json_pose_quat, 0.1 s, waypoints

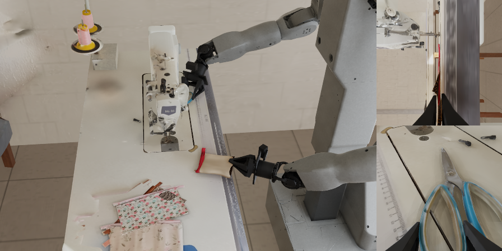R 585 -213 15, 46 77 -45, 86 -52 -1, 46. L 475 189 8, 89 -45 -1, -1 0 -100, 6. Base. Camera 762 1348 1129, -9 -77 -63, -99 11 0
{"right": {"position": [0.585, -0.213, 0.015], "rotation": [0.263, -0.742, -0.415, -0.456], "gripper": 0.046}, "left": {"position": [0.475, 0.189, 0.008], "rotation": [0.366, -0.373, 0.605, -0.601], "gripper": 0.006}, "base": [0.000, 0.000, 0.000]}

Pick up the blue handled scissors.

{"right": {"position": [0.578, -0.216, 0.045], "rotation": [0.263, -0.739, -0.416, -0.461], "gripper": 0.030}, "left": {"position": [0.485, 0.211, 0.045], "rotation": [0.369, -0.368, 0.603, -0.604], "gripper": 0.000}}
